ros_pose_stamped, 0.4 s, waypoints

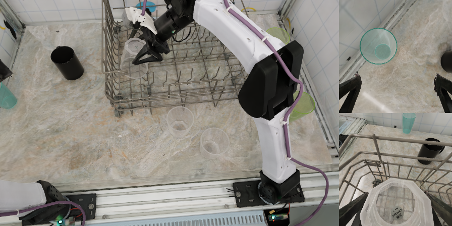R 376 60 219, -14 81 -57, 98 19 3, 69. L 340 474 164, 45 22 -86, 60 -79 11, 95. Camera -48 -4 686, 44 -4 -90, -8 -100 0
right_pose: {position: {x: 0.3756, y: 0.0605, z: 0.2194}, orientation: {x: -0.558, y: -0.690, z: -0.304, w: 0.347}}
right_gripper: {position: 0.0689}
left_pose: {position: {x: 0.3402, y: 0.4741, z: 0.1642}, orientation: {x: -0.910, y: -0.323, z: -0.259, w: 0.031}}
left_gripper: {position: 0.0953}

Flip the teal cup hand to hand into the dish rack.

right_pose: {position: {x: 0.3606, y: 0.0672, z: 0.2057}, orientation: {x: -0.538, y: -0.717, z: -0.272, w: 0.352}}
right_gripper: {position: 0.0467}
left_pose: {position: {x: 0.3326, y: 0.4921, z: 0.1437}, orientation: {x: -0.912, y: -0.327, z: -0.236, w: 0.074}}
left_gripper: {position: 0.0958}
